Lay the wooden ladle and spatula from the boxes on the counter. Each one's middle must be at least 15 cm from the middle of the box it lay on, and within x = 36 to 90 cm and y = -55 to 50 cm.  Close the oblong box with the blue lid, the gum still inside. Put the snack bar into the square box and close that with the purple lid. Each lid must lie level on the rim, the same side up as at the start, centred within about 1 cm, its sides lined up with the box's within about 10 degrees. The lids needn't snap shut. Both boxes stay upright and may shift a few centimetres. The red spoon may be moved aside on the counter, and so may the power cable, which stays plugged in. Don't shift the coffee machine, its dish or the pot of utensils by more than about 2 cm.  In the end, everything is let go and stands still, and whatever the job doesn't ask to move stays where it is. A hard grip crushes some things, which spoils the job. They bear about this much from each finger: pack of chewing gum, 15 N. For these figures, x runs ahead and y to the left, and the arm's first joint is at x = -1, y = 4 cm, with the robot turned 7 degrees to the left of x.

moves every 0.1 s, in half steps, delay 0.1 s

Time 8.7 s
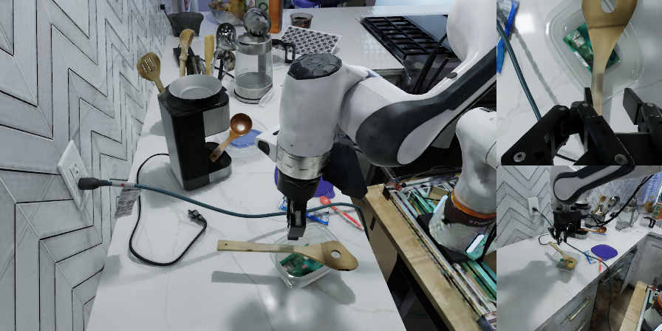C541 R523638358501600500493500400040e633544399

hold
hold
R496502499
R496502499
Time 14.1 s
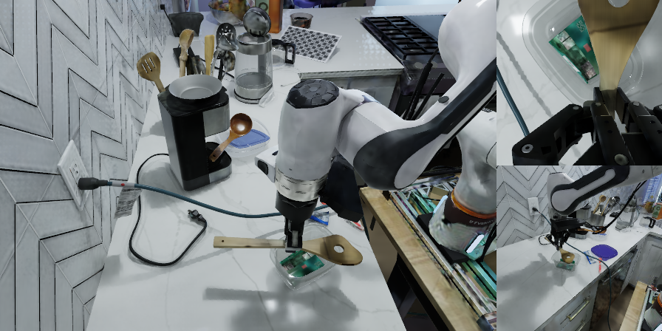C541 R522646352500600500488500401019e629546396

R453520413500520500490
R452520416500520500490
R452520416500520500490
R450524418500518500490
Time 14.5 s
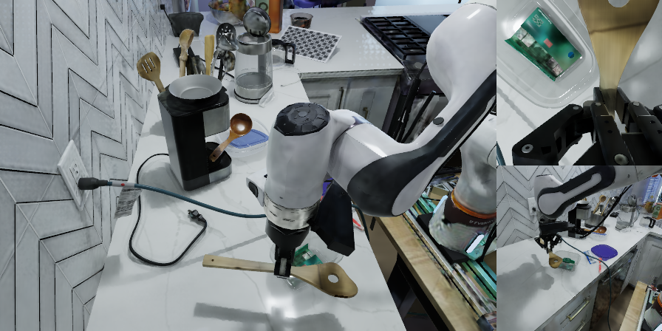C541 R517649339500600498479499402019e621550392

R451528420500518500490
R455540427502516499490
R456550433502516499490
R466562451502512499490
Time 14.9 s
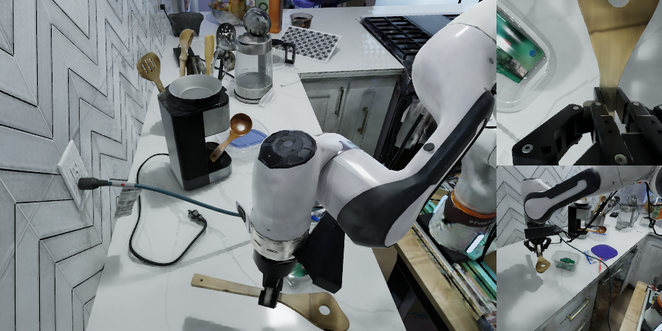C541 R511653328500600498471498404019e613555386

R474564468500508500490
R480560481
R480538489
R483530490499504504490
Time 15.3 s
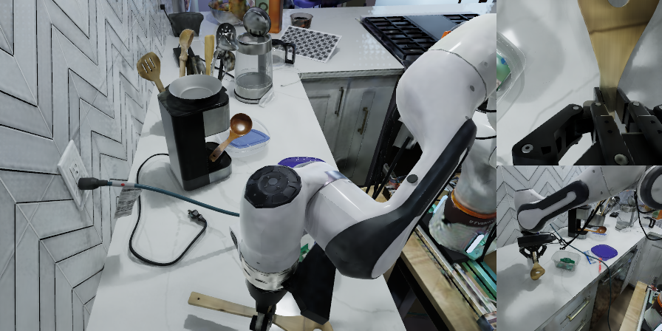C541 R510662323503600499468500405019e607561382

R485524492498502507490
R485524492498502507490
R488526493498502507490
R490526494500502506490
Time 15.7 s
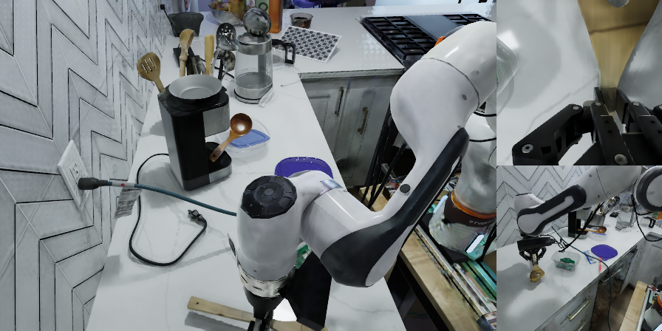C541 R509666323503600499467500405019e606562382

R491526496500502506490
R493524496498500507490
R493522496498500507490
R493516498498500507522
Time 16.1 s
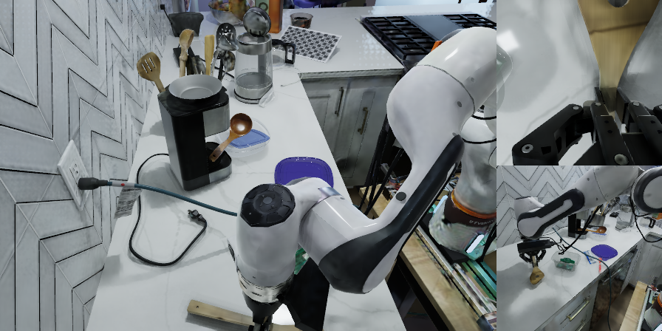C541 R508669322503600499467500406019e605563381

R496512499497500505522
R496508499497500505522
R496506499497500505512
R496506499
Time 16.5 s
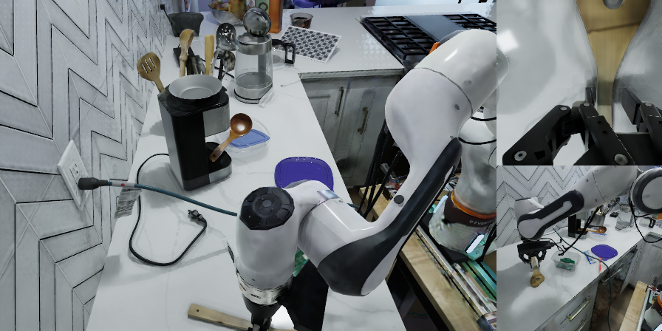C541 R508670322502600499467500406039e604564381

R496506499
R498506501
R501504502
R503502503
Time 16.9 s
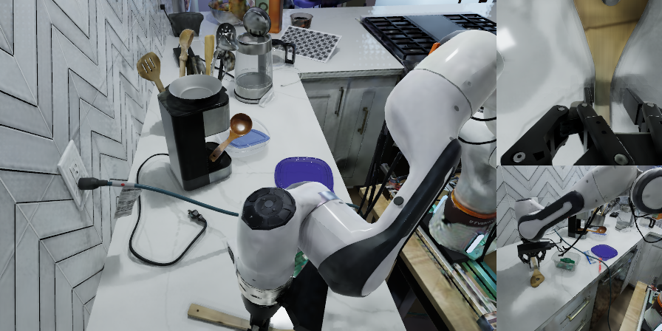C541 R507671322501600498467499406041e604564381

R503498503
R503496503
R502494501
R502494501
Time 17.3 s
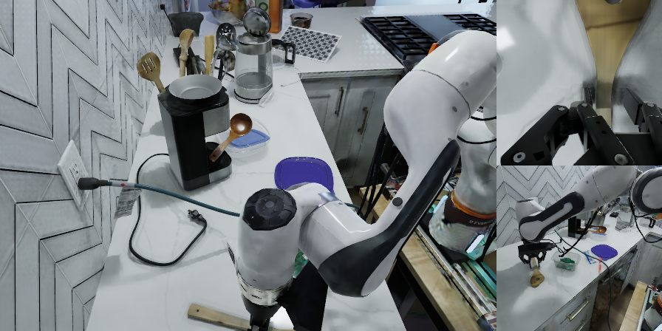C541 R507671322500600498467498406041e604564381

R504494501
R504496501
R502498501
hold
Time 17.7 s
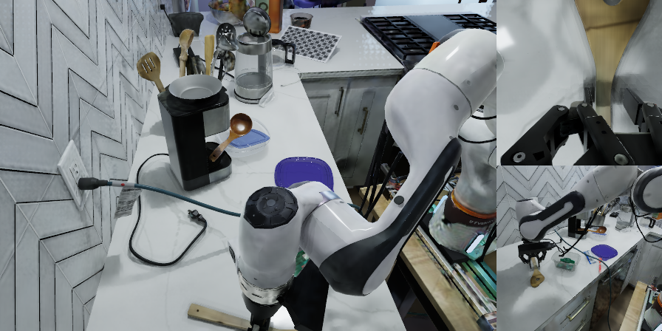C541 R507671322500600498467498406041e605563381

hold
hold
R501452502
R501404502
R502366522500504500500
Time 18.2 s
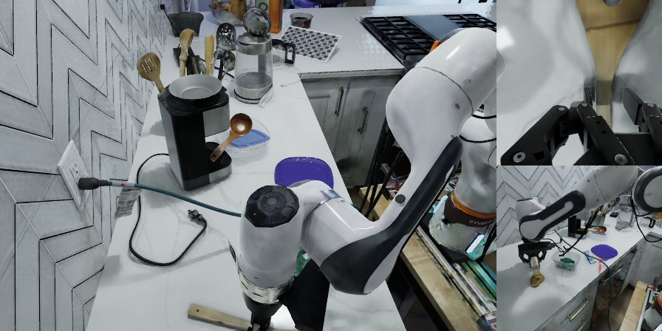C541 R507669322500600498467498406041e606562382

R503344541500508500500
R504360576498514501500
R505386600496518501500
R508426610496520499500
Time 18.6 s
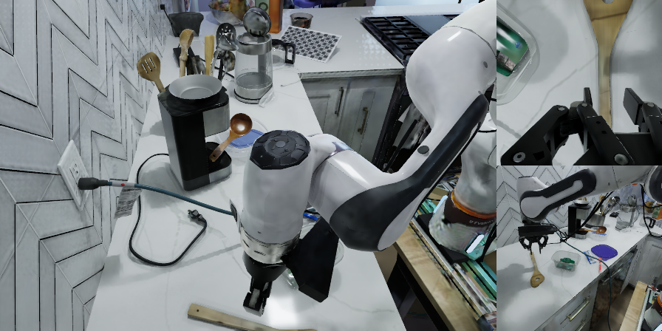C541 R506648329496600498463497407041e612556386

R515454606493520498500
R520470594493516496500
R520478586491516498500
R517480584489514499500
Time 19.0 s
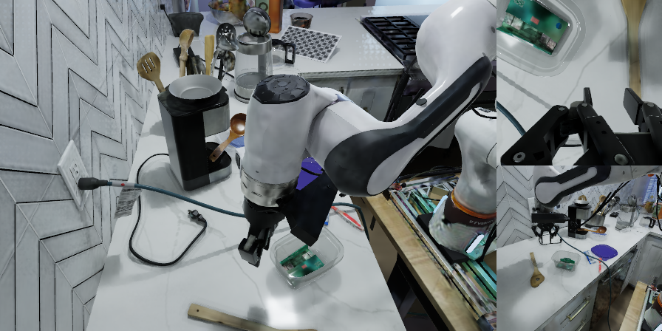C541 R506639346494600498454495412041e619551393

R514480581490514501500
R509484585488514503500
R507486585489512505500
R505488584489512505500
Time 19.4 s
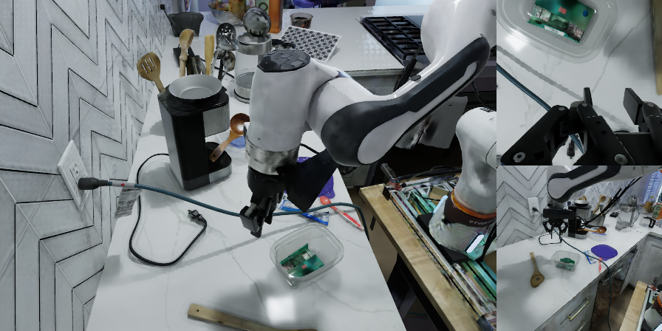C541 R507637360494600497445494417041e625547397

R505492584489510505486
R503494584487510506486
R502496582487510506489
R501498585487512506500
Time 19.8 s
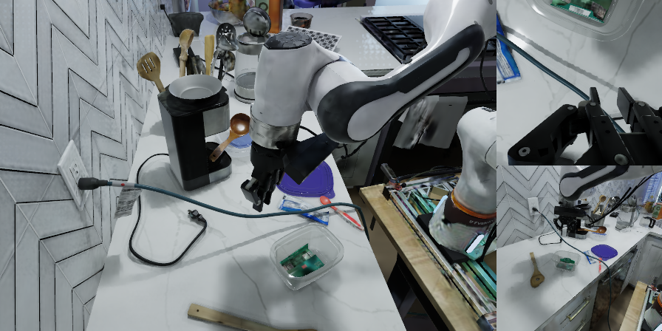C541 R508636374491599495438491422026e629545401

R501498585489512505500
R500498581490510507500
R498500582490510507500
R498502582490510507500
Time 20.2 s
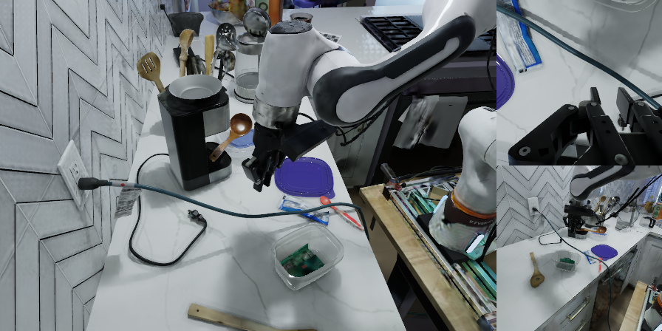C541 R508636389489599494432488428026e633544404

R498502582490510507500
R496504584490510507500
R495504585488510508500
R494504583488510508500
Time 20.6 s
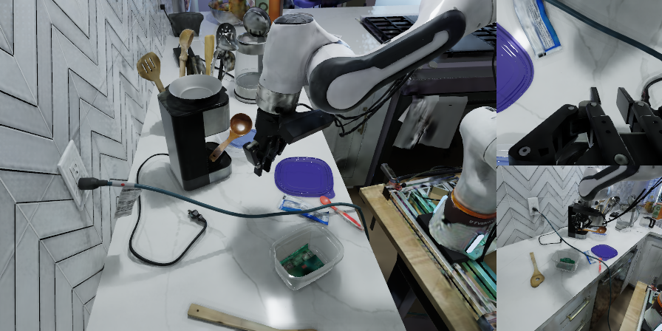C541 R509637403486599493426485434026e635544406

R493504585490512509500
R491504586490512509500
R490504584490510509500
R491502586490510509500
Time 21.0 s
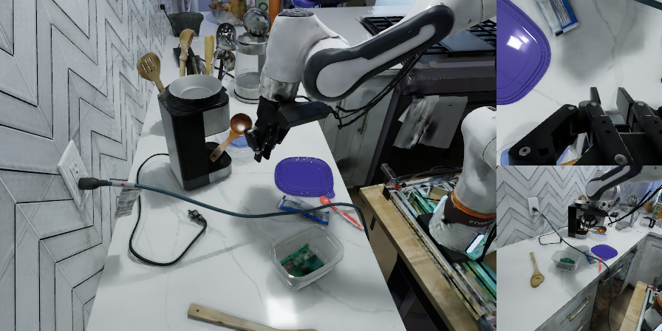C541 R510639417483598492421481441026e636543408

R489502588492510508500
R489504588492510508500
R485506589492512508500
R483508590492512508500
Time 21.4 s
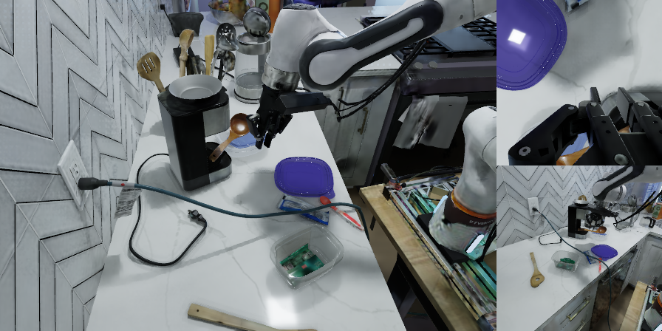C541 R511640431480598491417478448026e636543410

R480510591492512508500
R478512593494510508500
R477512596494510508500
R472510595494510508500
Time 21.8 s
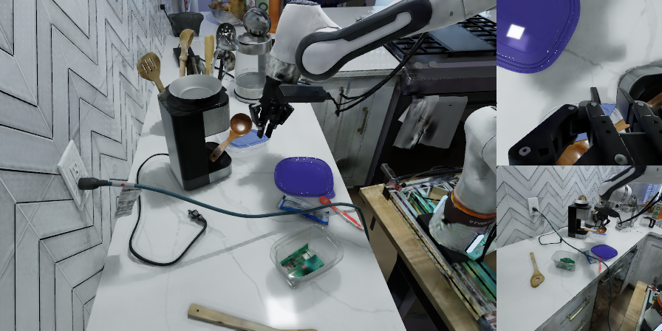C541 R512641445477597490414475456026e635544412

R469506598494512508500
R466506601494512510500
R466506601496512509500
R467506605496510509500
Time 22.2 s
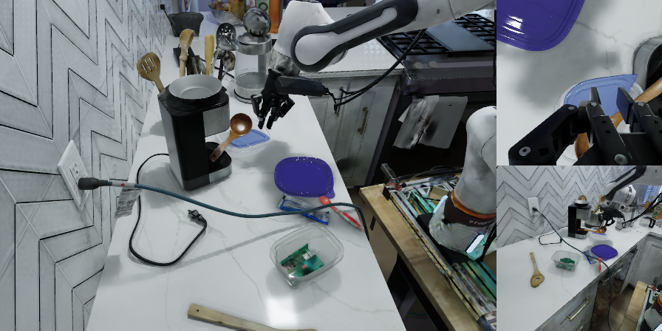C541 R513643459474596489411472465026e632545414

R467506605496510507500
R465504599496510507500
R465504576498506507500
R466502564497504505500
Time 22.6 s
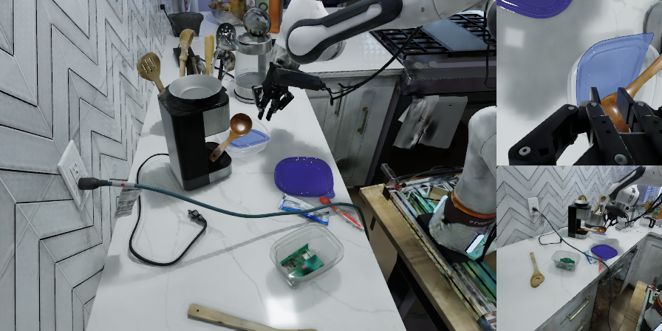C541 R513645473471595490409469473026e628546417

R466502555497502505500
R466498551
R470498548499500504500
R472498541
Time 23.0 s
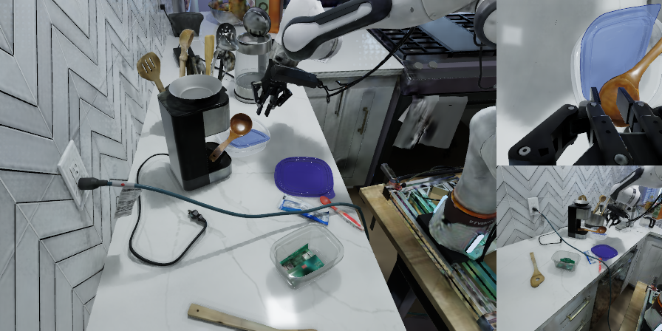C541 R512646480469595491408468477026e625548418

R474498534497498505500
R473496530
R475496530497498503500
R475496530
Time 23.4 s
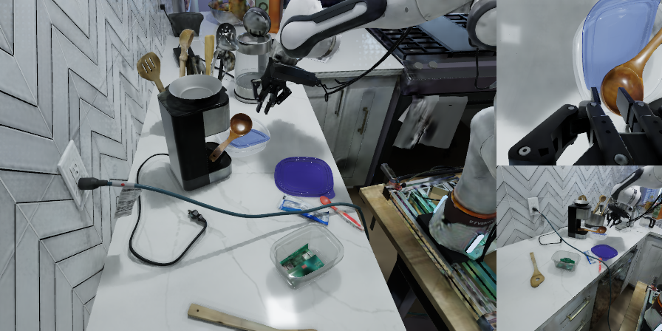C541 R512646484468594491408467480026e623548419

R474496526
R474496520497496503500
R475496513497494503500
R477496508497494503500
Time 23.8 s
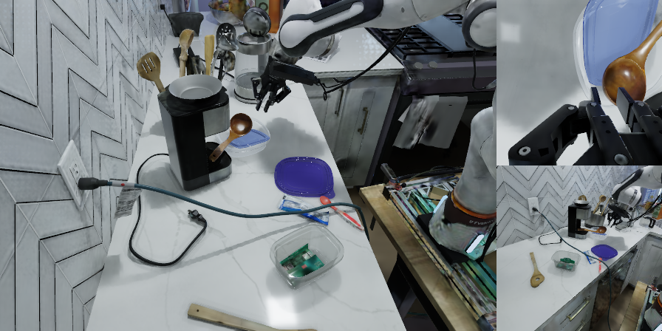C541 R512646487467594492408466481026e622549420

R477494506499492502500
R477494506499492502500
R477494506499492502500
R479494506499494502500
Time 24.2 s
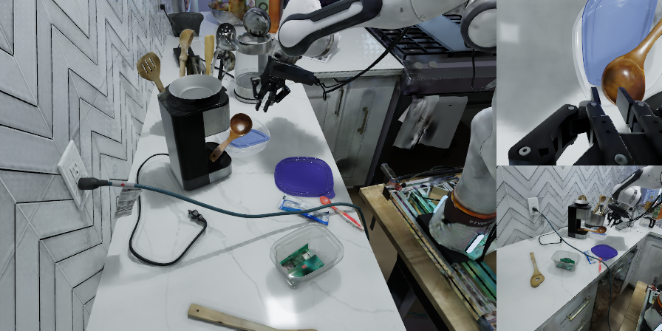C541 R511646487467594491408466481026e621549420

R485496506
R490498503
R496498501
hold
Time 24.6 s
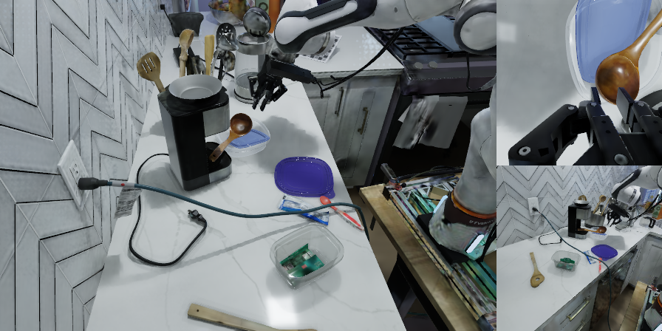C541 R509646488466594490409465479026e619551421

R501498498
R503498497
R503500497
R503500497
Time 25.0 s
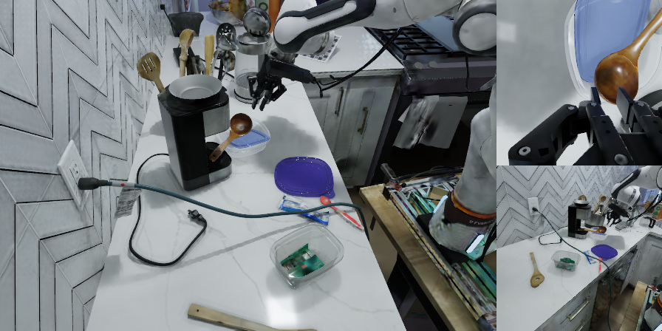C541 R508646488466594490409465478026e619551421

R503500497
R503500497
R503500497
R503500497
R497522497499500496492
R489544497500500494492
R481564497500500492495
R473578499502500491500
R467582501502502493500
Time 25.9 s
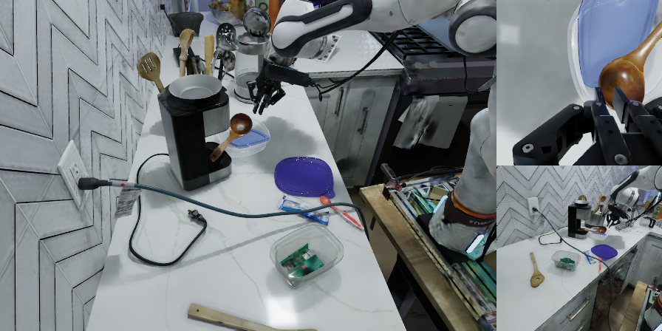C541 R508650487469594489408467478018e616552421

R462578504
R463554510
R470530512
R477512515505500503482
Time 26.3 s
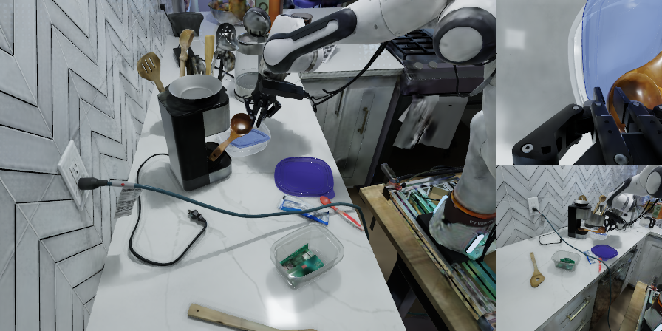C541 R506661485473595488407471479018e611555422

R481502516505500505482
R483500513505500505485
R485502513
R486504510
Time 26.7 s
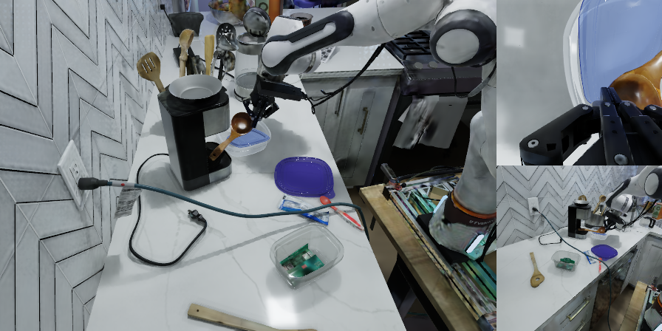C541 R505661486472595489407470479004e610556422

R490504509
R493504506
R497504505
R501504502
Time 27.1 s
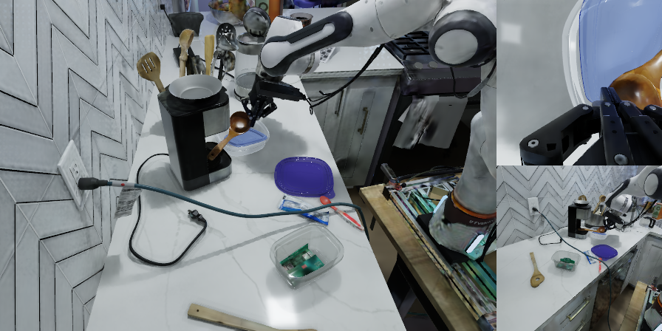C541 R504661487471595490407469478003e609556422

R502504501
R502504499
R502504499
R502504499
R502504499
R502504499
R509478504
R514452506
R521428509
R527406509
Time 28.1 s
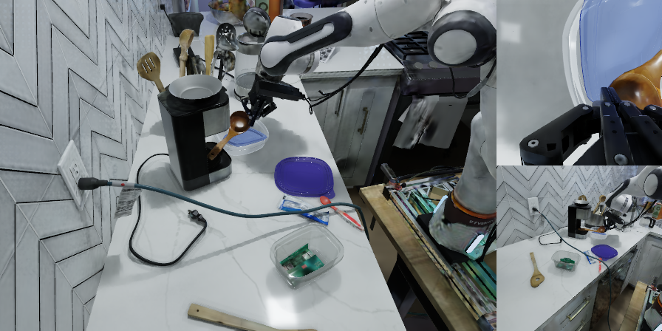C541 R503660488470595491407469478003e609556422

R530416502
R528434494
R524458489495502495498
R522474488496502495498
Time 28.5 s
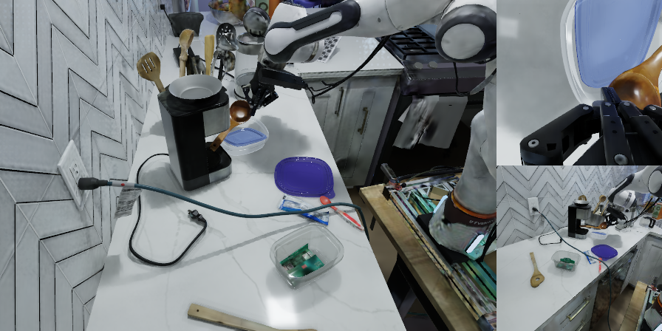C541 R504652490468595491408467477003e612554422

R520482488496502493498
R520482488496502495498
R516480491496502495498
R510480493
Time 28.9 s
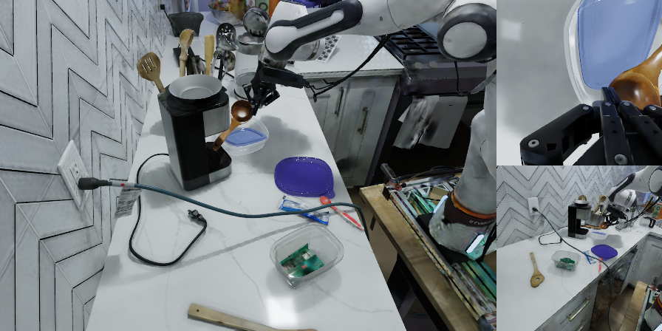C541 R506651489470595490408469477003e613554422

R507486494
R501494496
R497502497
R498508499
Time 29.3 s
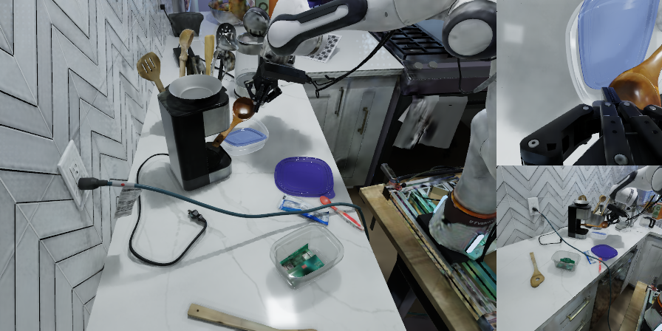C541 R507648489471595490407469478003e615553422

R498508501
R501508504
R501508504
R501508504
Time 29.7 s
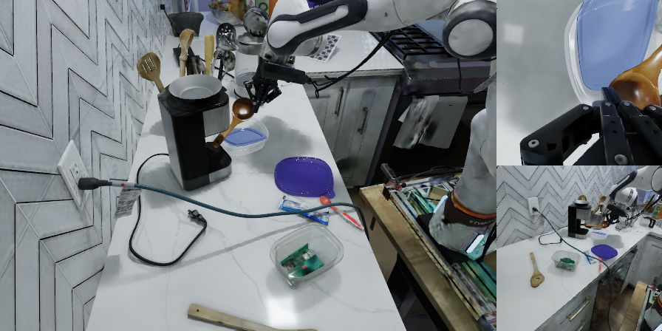C541 R507648488471595490407469478003e615553422

R499506502
hold
hold
hold
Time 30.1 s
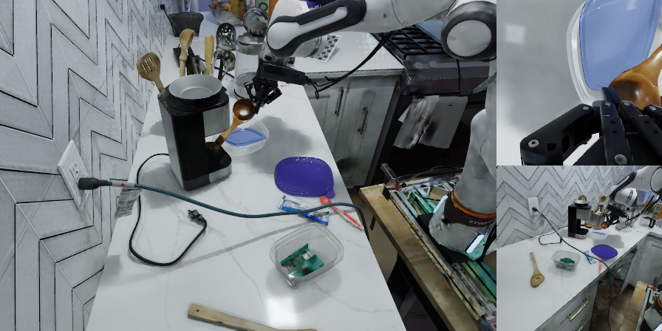C541 R507649488472595490407470479003e614553422

R496498501
R496498501
R516490520503496495498
R535484542506490490498
R552478558508486483498
R560474566507482479498
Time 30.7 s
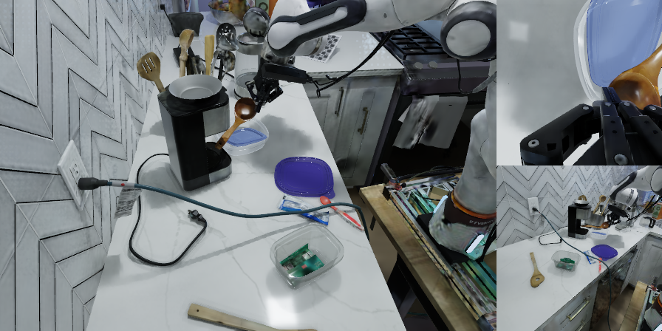C541 R510649491474596491407473477003e615553422

R563474570506480478498
R561478570506480478498
R560486573506478478498
R560492573508478475498
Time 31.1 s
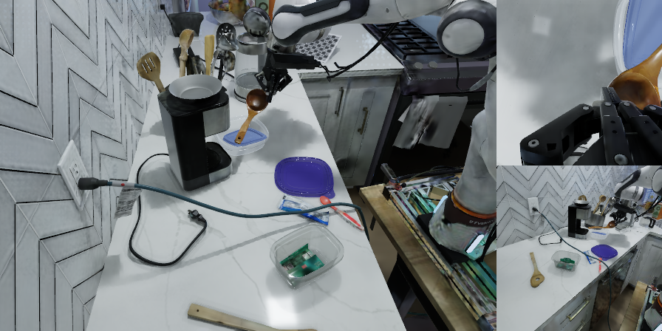C541 R520645501485599494406484469003e615553424

R560500573508478475498
R560504573508478475498
R557510571506478476498
R558514573506478476498
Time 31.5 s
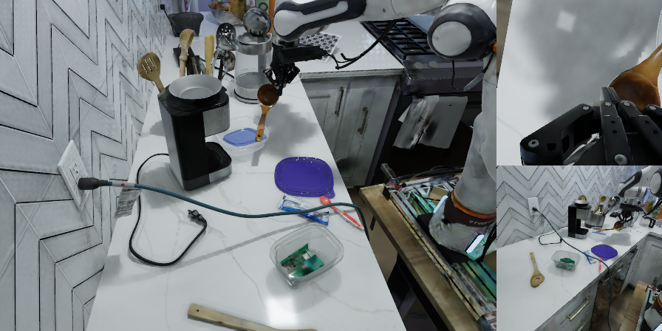C541 R529645511497600498408496460003e613555427

R558520573506478476498
R557526571506480476498
R539520551503484482498
R532526541502486485498
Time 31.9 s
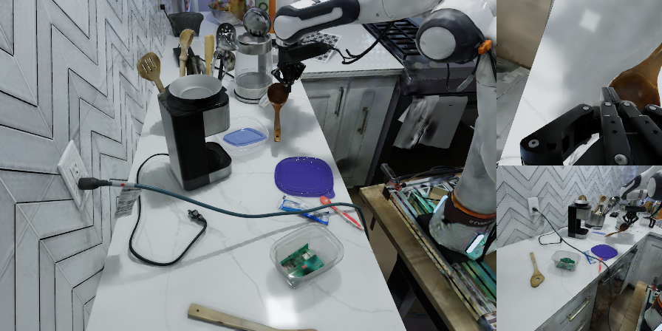C541 R538648521508600502412508453003e611558430

R526530534501486487498
R526532532501488487498
R518522526502490491498
R510524522500492494498
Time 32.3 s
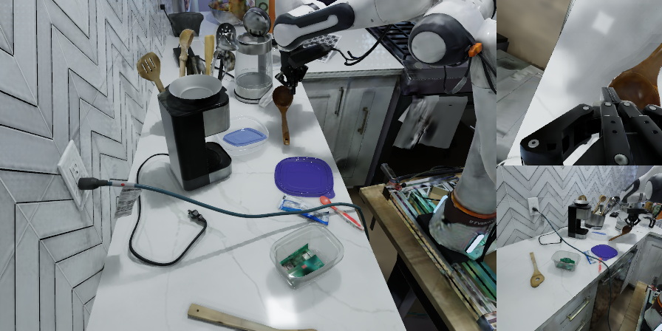C541 R543653525514599503415513450003e608560431

R502522516501494498498
R498524515500494500498
R498524515
R497524513
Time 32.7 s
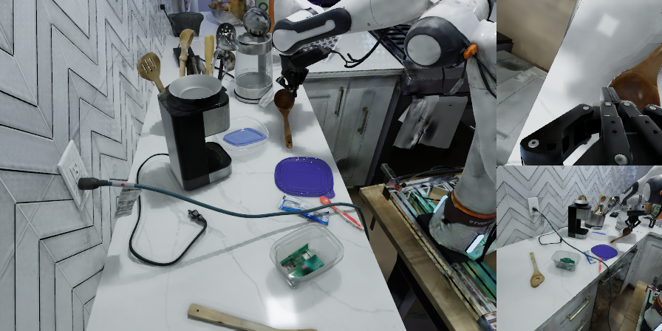C541 R544656526516599504415515449003e607561432

R497524511
R496524509
R496524507
R495518505499496502522
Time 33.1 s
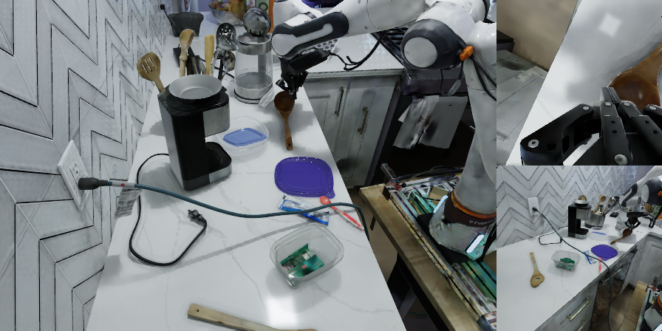C541 R544658527517598504416517449003e606562433

R495514505499496504522
R495510505499496504520
R495508504499496504509
R497508503499496504500
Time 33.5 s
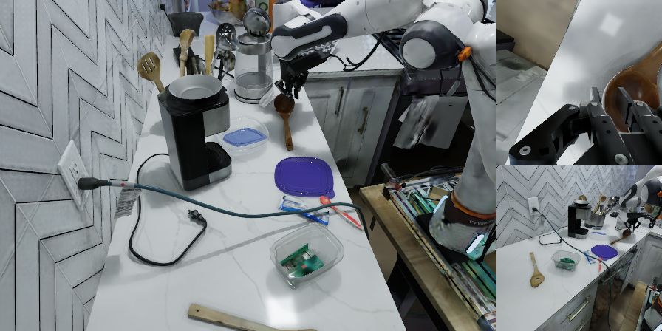C541 R544659527517598504416517449025e605563433

R497508503499496504500
R496508501
R498506499
R497504497
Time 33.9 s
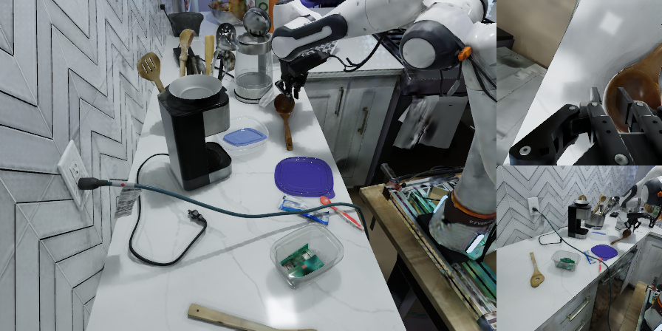C541 R544660528516599505416517448024e606563433

R497502497
R497500497
R499498496
hold
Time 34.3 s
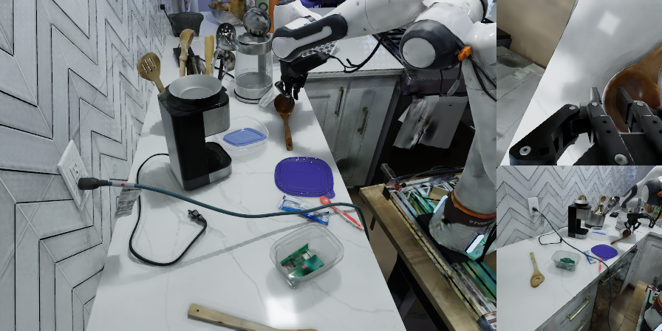C541 R544661528515599505416515447024e606563433

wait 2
R492452494500498500500
R484408488500496500500
R472396466496482501518
R467398443494468500518
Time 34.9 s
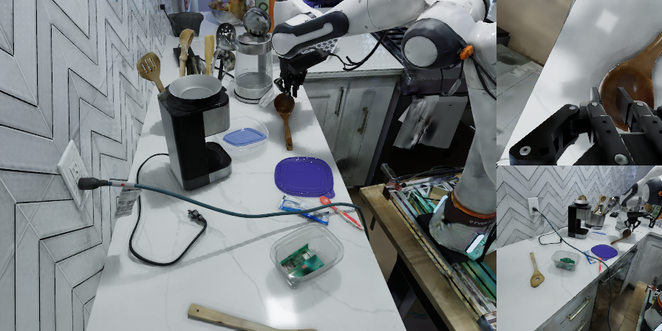C541 R542656527513599505417514446026e607562433

R467430426494458500515
R471458419495452497505
R476480415495450497500
R482492414495448497500
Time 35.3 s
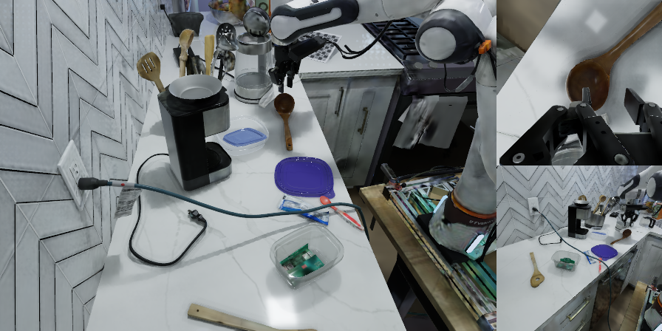C541 R534645518508600504429508430043e611558429

R483494417496448499500
R482494422498446501500
R481492424499446502500
R481492424499446502500
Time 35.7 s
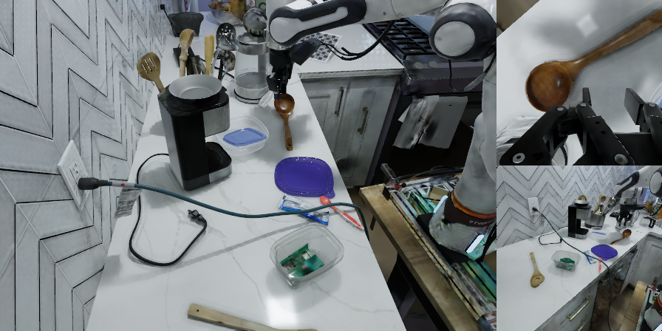C541 R528644505505600502450504414043e614555426

R481492424499448502500
R479492425499448502500
R477492425499448502500
R475494426499448504500
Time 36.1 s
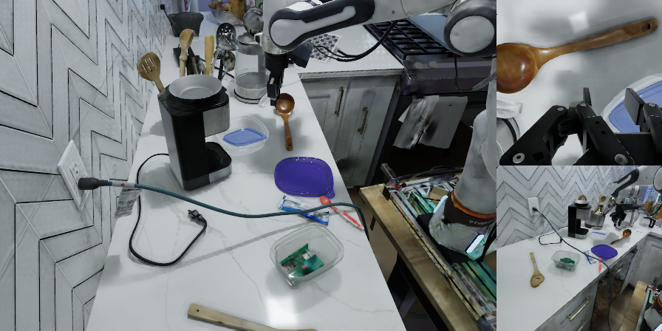C541 R523643493502600500475501403043e617552423

R475494426499448504500
R475496426497448505500
R475494426497448505500
R473494425495448505500
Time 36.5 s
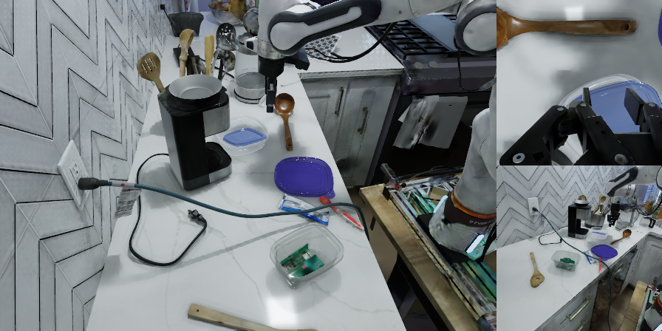C541 R518642481500600499502499400043e618551420

R472496429495452505500
R474496437495456505500
R480498450497464503500
R489500468497476503500
